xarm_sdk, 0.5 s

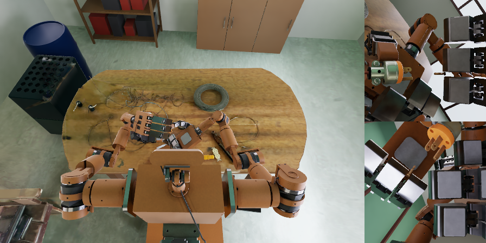R 418 82 199, 1 52 86, 96 -25 14, 15, tips -139 -54 128, -139 -96 119, -87 -100 114, -68 -126 102. L 363 107 239, 15 -62 -77, 25 -73 64, 35, tips -134 62 126, -131 103 124, -106 129 121, -81 153 114. Camera -196 -31 1283, 53 3 -85, 1 -100 -3
right.set_servo_cartesian([417.8, 82.2, 199.4, 9.6, -29.9, -109.7])
right.set_gripper_position(113)
right.move_thumb(-138.7, -54.3, 128.1)
right.move_index(-138.6, -96.3, 118.6)
right.move_middle(-87.4, -99.7, 114.1)
right.move_ring(-67.8, -126.0, 102.3)
left.set_servo_cartesian([363.3, 107.1, 238.5, 140.3, 2.5, 16.6])
left.set_gripper_position(245)
left.move_thumb(-134.3, 62.2, 126.2)
left.move_index(-130.9, 103.3, 124.4)
left.move_middle(-106.2, 128.6, 121.4)
left.move_ring(-81.4, 152.6, 113.5)

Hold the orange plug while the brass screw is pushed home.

right.set_servo_cartesian([417.7, 82.1, 198.6, 7.4, -29.9, -108.8])
right.set_gripper_position(101)
right.move_thumb(-138.2, -54.7, 127.9)
right.move_index(-138.7, -96.4, 118.9)
right.move_middle(-87.6, -99.9, 114.2)
right.move_ring(-68.0, -126.2, 102.3)
left.set_servo_cartesian([364.7, 104.6, 235.8, 140.6, 2.5, 16.5])
left.set_gripper_position(237)
left.move_thumb(-134.6, 62.0, 126.3)
left.move_index(-130.4, 103.0, 125.1)
left.move_middle(-106.1, 128.4, 121.3)
left.move_ring(-80.7, 151.9, 113.5)
